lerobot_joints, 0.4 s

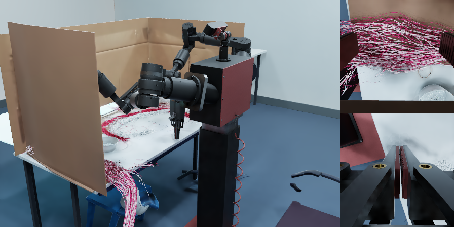R joints 7 76 -11 -94 92 64 29, 259 -91 23, 1 1 -100, 97 -26 1, 2. L joints 6 106 -140 -105 86 142 -33, 372 477 193, -1 3 -100, 100 2 -1, 86. Camera -817 1438 848, 56 -76 -34, -81 -59 0
{"right_j1.pos": 7.3, "right_j2.pos": 76.2, "right_j3.pos": -10.6, "right_j4.pos": -94.2, "right_j5.pos": 92.2, "right_j6.pos": 64.3, "right_j7.pos": 29.2, "right_grip.pos": 2, "left_j1.pos": 5.6, "left_j2.pos": 105.8, "left_j3.pos": -139.6, "left_j4.pos": -104.8, "left_j5.pos": 85.6, "left_j6.pos": 142.4, "left_j7.pos": -32.5, "left_grip.pos": 100}

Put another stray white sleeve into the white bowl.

{"right_j1.pos": 8.4, "right_j2.pos": 75.5, "right_j3.pos": -10.0, "right_j4.pos": -94.9, "right_j5.pos": 93.2, "right_j6.pos": 65.0, "right_j7.pos": 29.1, "right_grip.pos": 0, "left_j1.pos": 5.6, "left_j2.pos": 105.8, "left_j3.pos": -139.6, "left_j4.pos": -104.8, "left_j5.pos": 85.6, "left_j6.pos": 142.4, "left_j7.pos": -32.5, "left_grip.pos": 100}
